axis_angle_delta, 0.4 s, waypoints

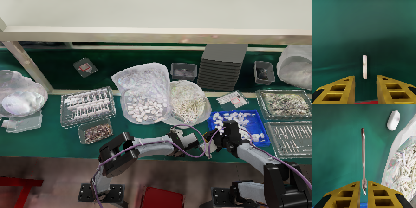R 272 -194 52, 44 51 -74, 56 49 67, 4. L 211 -32 38, 32 -3 -95, -10 -99 0, 20. Camera -115 44 965, 54 2 -84, 3 -100 -1

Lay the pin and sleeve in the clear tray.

right position: 0.9 0.7 2.5; rotation: 0.42 -0.86 0.29 6.0; gripper: 0.0
left position: 0.0 0.0 0.0; gripper: 1.9
